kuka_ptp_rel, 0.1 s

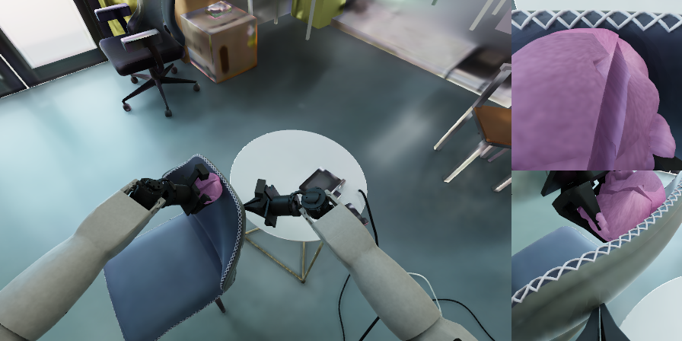R joints -11 -19 33 91 -2 -18 49, 520 84 786, 19 88 -43, 98 -21 0, 1. L joints 13 48 -33 -96 23 32 32, 572 213 766, 42 -54 -73, -80 -60 -2, 52. Torso joints -313. Base. Camera 160 58 1456, 59 0 -80, 0 -100 0

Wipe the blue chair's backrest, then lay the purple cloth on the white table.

R: PTP_REL {A1 -0.06, A2 0.01, A3 0.02, A4 -0.04, A5 -0.03, A6 -0.01, A7 0.00}
R: GRIP(2.2)
L: PTP_REL {A1 -0.24, A2 0.76, A3 -0.89, A4 -1.21, A5 -0.41, A6 -1.00, A7 1.58}
L: GRIP(46.3)
